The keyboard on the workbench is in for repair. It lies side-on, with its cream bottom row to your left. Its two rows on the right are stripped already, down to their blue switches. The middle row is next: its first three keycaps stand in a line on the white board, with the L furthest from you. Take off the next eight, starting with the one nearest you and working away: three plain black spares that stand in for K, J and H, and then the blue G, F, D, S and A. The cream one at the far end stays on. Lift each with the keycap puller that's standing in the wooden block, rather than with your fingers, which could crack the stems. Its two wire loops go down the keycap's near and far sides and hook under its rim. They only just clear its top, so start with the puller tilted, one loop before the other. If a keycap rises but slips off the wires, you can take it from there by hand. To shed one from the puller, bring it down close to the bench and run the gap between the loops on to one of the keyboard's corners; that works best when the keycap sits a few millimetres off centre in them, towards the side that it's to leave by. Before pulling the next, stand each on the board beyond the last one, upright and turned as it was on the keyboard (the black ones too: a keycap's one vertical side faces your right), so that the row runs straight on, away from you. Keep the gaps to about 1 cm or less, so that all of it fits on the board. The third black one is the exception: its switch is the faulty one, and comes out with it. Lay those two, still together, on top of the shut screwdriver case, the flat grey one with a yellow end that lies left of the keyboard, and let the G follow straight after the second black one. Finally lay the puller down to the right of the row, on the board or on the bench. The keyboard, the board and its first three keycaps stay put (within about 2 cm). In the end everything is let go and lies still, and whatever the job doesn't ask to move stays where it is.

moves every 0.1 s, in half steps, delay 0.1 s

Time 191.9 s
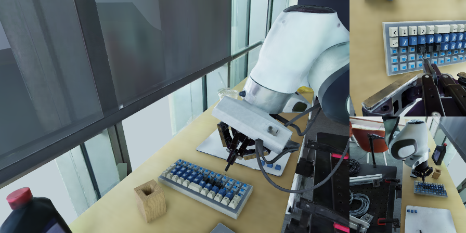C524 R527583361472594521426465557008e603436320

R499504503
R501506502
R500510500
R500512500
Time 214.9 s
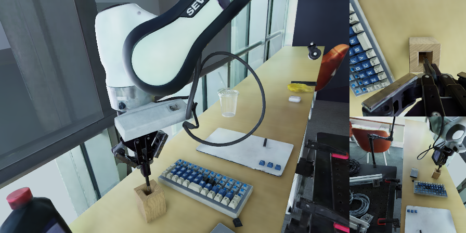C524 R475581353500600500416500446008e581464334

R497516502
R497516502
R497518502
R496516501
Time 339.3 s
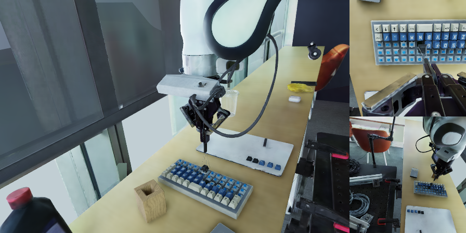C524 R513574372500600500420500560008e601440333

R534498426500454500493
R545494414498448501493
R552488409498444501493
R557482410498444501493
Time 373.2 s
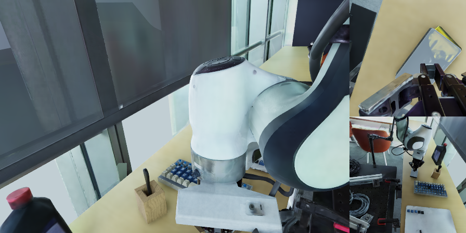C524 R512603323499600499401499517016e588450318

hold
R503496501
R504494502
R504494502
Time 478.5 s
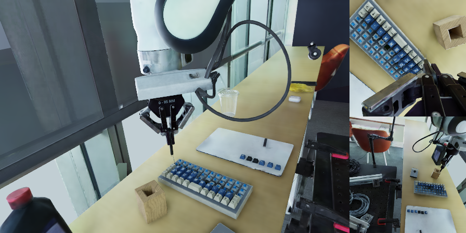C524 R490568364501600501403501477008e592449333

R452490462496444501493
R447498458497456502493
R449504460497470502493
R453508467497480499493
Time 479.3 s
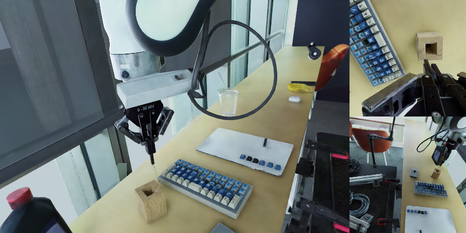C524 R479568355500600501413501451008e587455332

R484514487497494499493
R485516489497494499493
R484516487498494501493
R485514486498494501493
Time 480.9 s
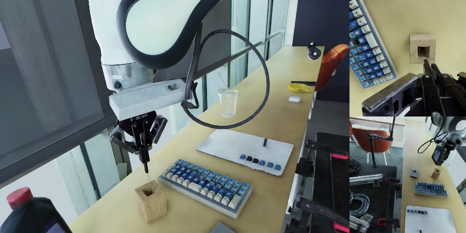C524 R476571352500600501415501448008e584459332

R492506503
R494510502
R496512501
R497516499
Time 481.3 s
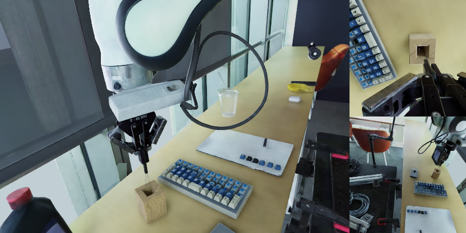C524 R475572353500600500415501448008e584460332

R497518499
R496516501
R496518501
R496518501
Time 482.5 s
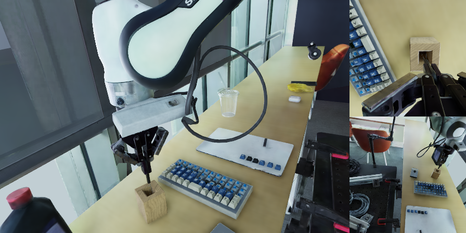C524 R476579352501600500415501448008e582463333

R497520502
R497518502
R497520502
R497520502
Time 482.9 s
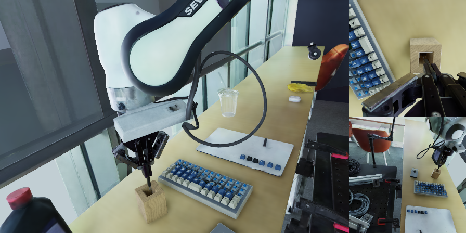C524 R476582352501600500415501448008e581464333

R497518502
R497520502
R497520502
R497518502
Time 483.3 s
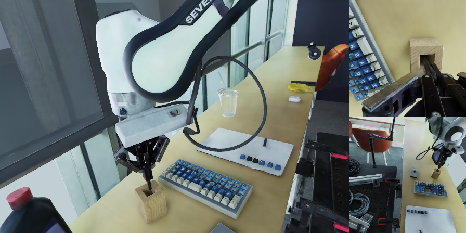C524 R476584352501600499415501448008e581465333

R497520502
R497520502
R497520502
R497514502
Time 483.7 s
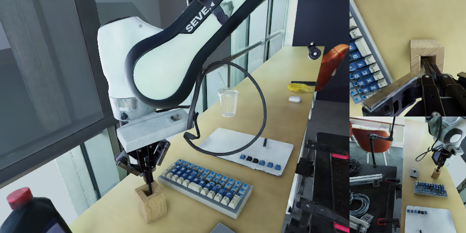C524 R476586352501600499415501448008e580466333

R497510502
R497504502
R497502502
R497502502
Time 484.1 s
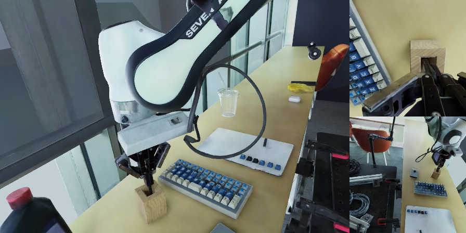C524 R476588352501600499415501448008e580467334

hold
hold
hold
hold
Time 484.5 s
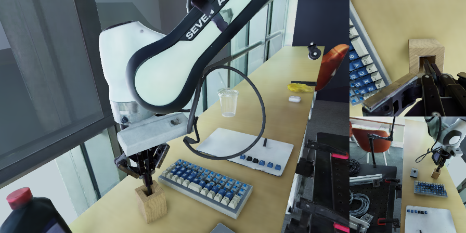C524 R475588352500600500415500448008e580468334

hold
R503498501500502500517
R502498499500502500517
R501482504500502500516
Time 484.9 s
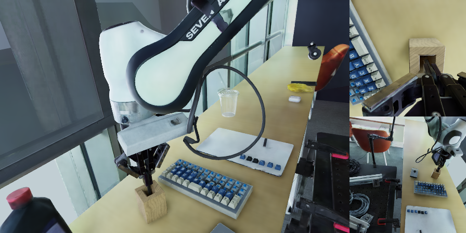C524 R475588353500600500415500448016e580467334

R497466509500500500508
R489434520
R485406527
R501414533497512499500
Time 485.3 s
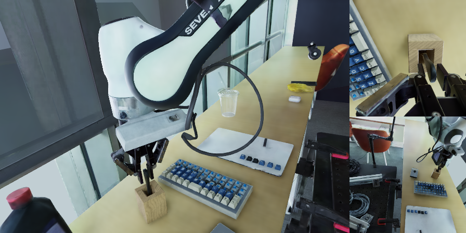C524 R474585355498600501414499448024e580467334

R519432535497524499500
R543468531495538503500
R560498524493548505500
R570514518493554507500
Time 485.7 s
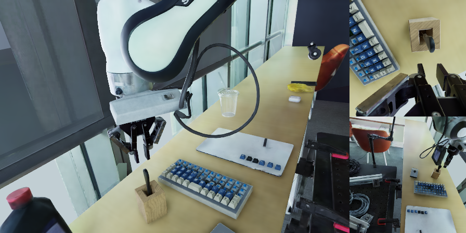C524 R473576361496600503409498458024e582463334

R573520515494556509500
R575518514494556509500
R575514514494556509500
R574510512495558511500
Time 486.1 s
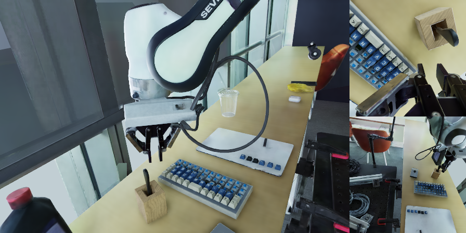C524 R481581366492600504402493483024e585458335

R574508512495558511500
R573508511495558511500
R572510509495556511500
R570510510497556509500
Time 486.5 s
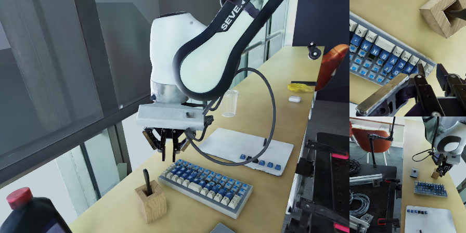C524 R489585371488599506401487510024e588454334

R569512509498556511500
R567512510498558511500
R567514510496558512500
R561520507495552511500
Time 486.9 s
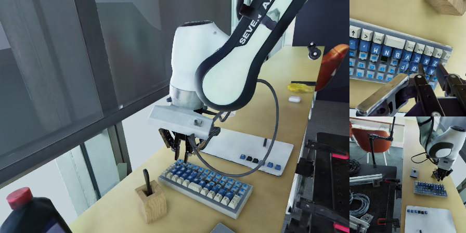C524 R497589375484598511409481536024e589452332

R551524504496542508500
R542524501496534508500
R528520498496526505500
R518520495498518504500
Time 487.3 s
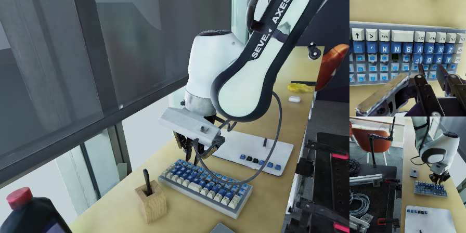C524 R504593377483598514418478553024e589452331

R508522494497512502500
R504522492497508502500
R502524492497508502500
R499524491497506502500
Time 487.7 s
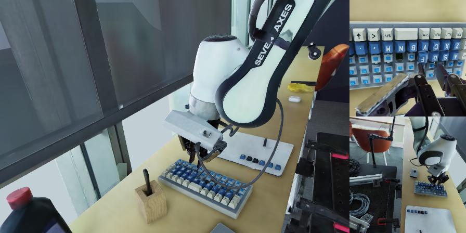C524 R506596378482597514421477557024e588453331

R499524491497506502500
R496522491496506501500
R495516489496504501500
R493510490
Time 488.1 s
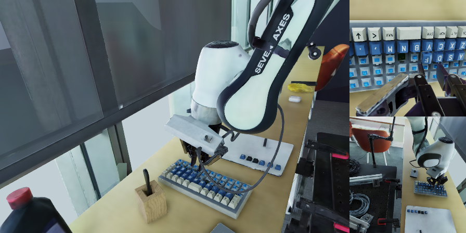C524 R507599378483597515421477558024e587454331

R489506491
R489504491
R489504491
R489504491
R490504492
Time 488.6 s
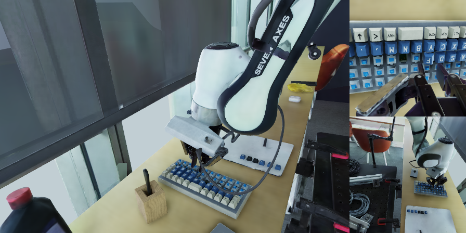C524 R507599377483597514422478558024e587455331

R492504496
R496504501
hold
hold
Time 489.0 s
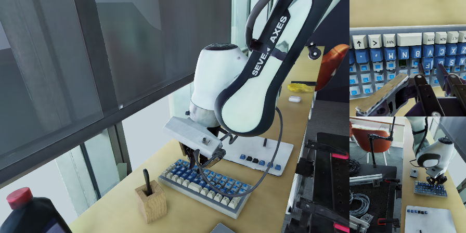C524 R506600376482597514423477559024e586455331

hold
hold
hold
hold
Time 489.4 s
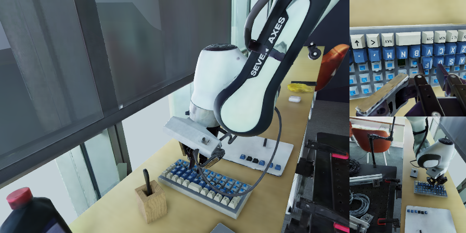C524 R506600377482597513423477560024e586455332

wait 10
R500504500
R497510499
R497512499
R496516501
R494520502
R494520502
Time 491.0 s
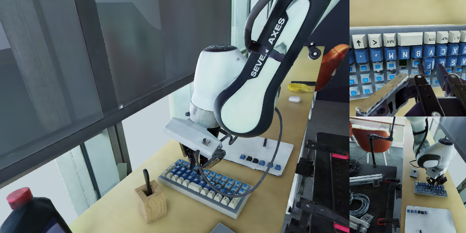C524 R506601377483598513422478559024e586456332

R492520503
R492516503
R492512503
R492508503
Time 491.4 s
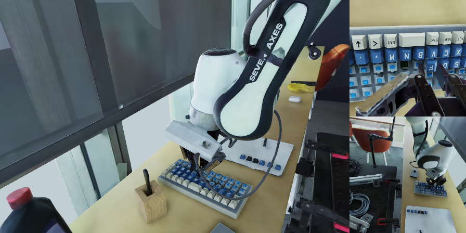C524 R506603377483598513422479559024e585457332

R492506503
R492506503
R494504502
R496504501
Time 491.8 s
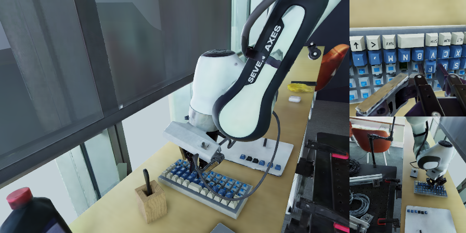C524 R506603377483598513422479559024e585458332

hold
hold
hold
hold
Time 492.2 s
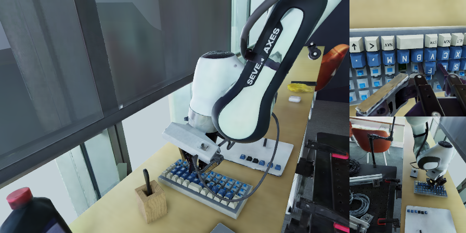C524 R505604377483598513422478559024e584458333

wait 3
R500502500
R498504501
R498504501
R497504502
R497502502
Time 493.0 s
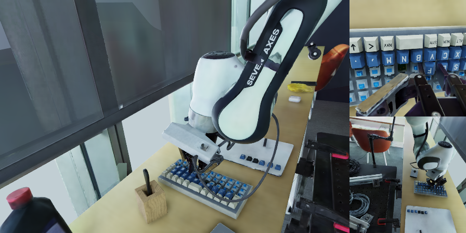C524 R505604377482598513423478559024e584458333

R497502502
R497502502
R497502502
hold
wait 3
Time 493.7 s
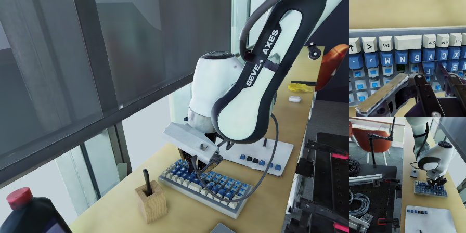C524 R505604377482597513423478559024e584459333

hold
R502502499500502500476
R502502499500502500476
R502502499500500500478
R499498498500500500486
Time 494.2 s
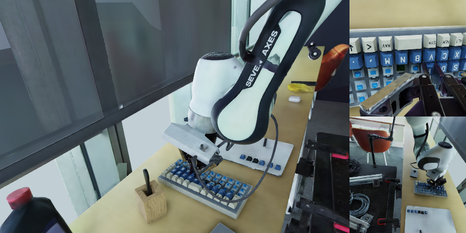C524 R505604377482597513423478559014e584459333

R499498498500500500486
R499498498500500500486
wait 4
R501494497
R501488497
R502480496
R504472495
R504472495
R504472495
R504472495
R504472495
R505474494
R505474494
R511486495
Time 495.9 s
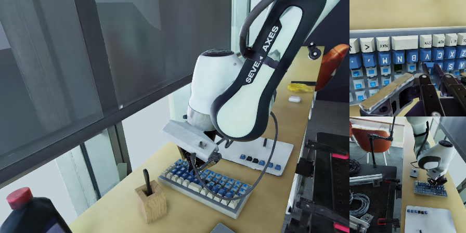C524 R504602377481597514423477559014e585458332

R517500493
R518510498
R510514500
R504510502
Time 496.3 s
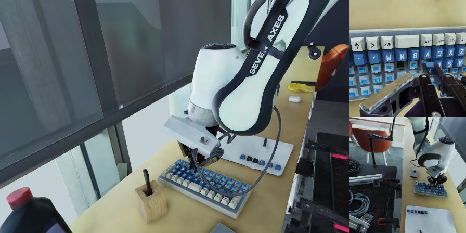C524 R505600376482597513423478560014e586455332

R498506504
R493506505
R493506505
R492506503
R492506503
R492504503
R492504503
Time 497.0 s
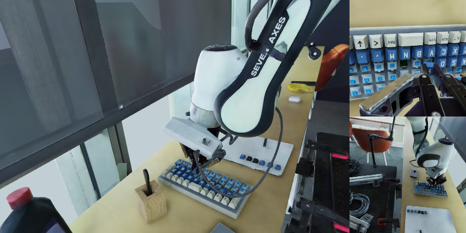C524 R506600376483598513423478559014e586455332

R492502503
R495502503
R497500502
hold
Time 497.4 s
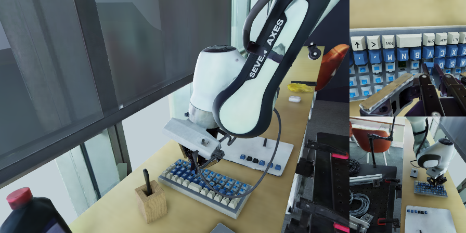C524 R505601377482598513423478559014e586456332

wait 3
R503486501
R504470499
R527468518498500497490
R550466534494500492490
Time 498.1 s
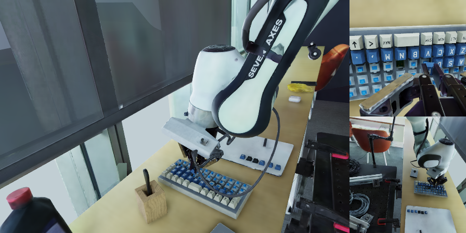C524 R505600377482597514423477559014e586456332

R558470535493498490490
R574476544492496491490
R583482547490496490490
R586486545489494491490
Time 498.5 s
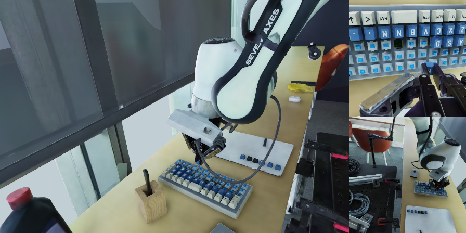C524 R511598385486598512423482561014e588454335

R588488544488494489490
R587486542486494490490
R584486537487494492490
R584486537487494492490
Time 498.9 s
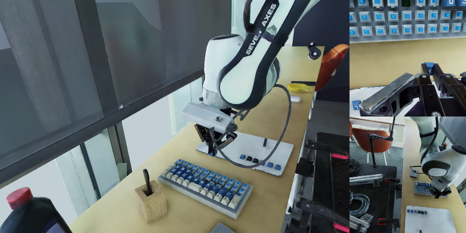C524 R523599395492599509422489561014e592452341

R584486537487494492490
R580486535487494492490
R557486519489494495490
R547498512491494497490
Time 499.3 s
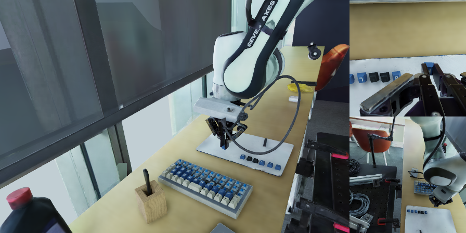C524 R534599404498600505421495562014e595451346

R537506504492494498490
R533514502492494498490
R531518503492494498490
R524516500494494499490
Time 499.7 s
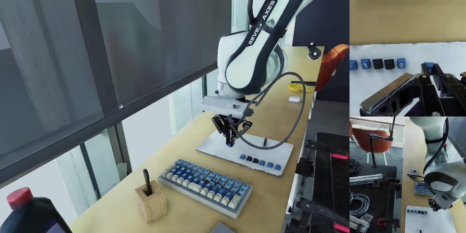C524 R539600407500600502421498561014e596451349

R514518495494496499490
R504518492496496501490
R500520493497496502490
R498522494497496502490
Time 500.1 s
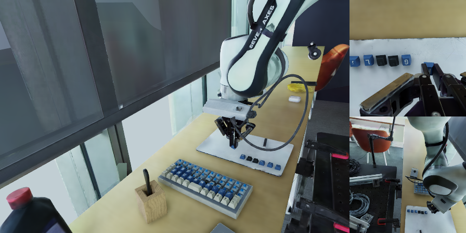C524 R542602407501600501421500561014e596453350

R496522498498496504490
R494522499498496504490
R493518500498496504490
R492512503499496506490
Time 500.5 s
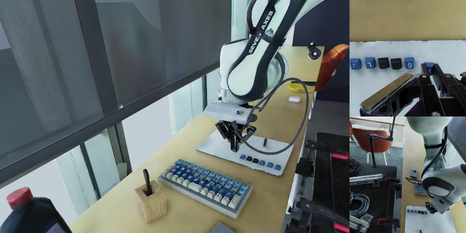C524 R543605406503600500421502561014e595454350

R491506504499496506490
R491504504499496506490
R492502503499496506490
R491502501499496506490
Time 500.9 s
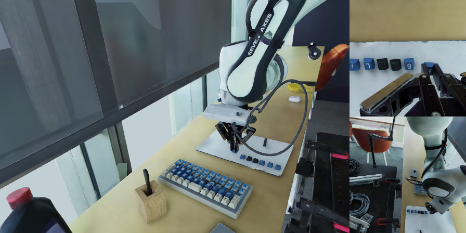C524 R542606406503600500420502561014e595455351

R494502502499498506490
R496502501
hold
hold
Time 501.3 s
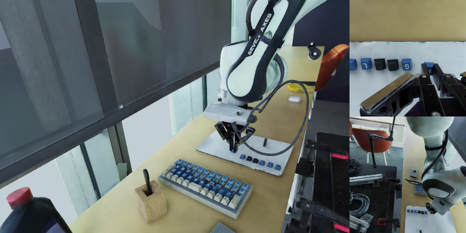C524 R542606407501600500420500559014e596455352

hold
hold
hold
hold
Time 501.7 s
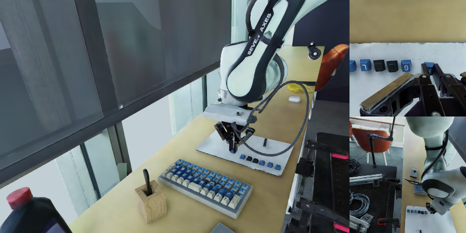C524 R541606407500600500420500560014e596455352

hold
R502506499
R502512499
R502512499
R500514500
R498514501
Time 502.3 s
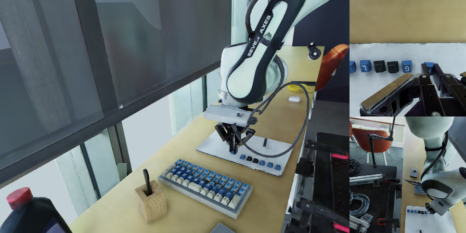C524 R542608406500600500420500560014e595456353

R498510501
R497506502
R497502502
R495500503
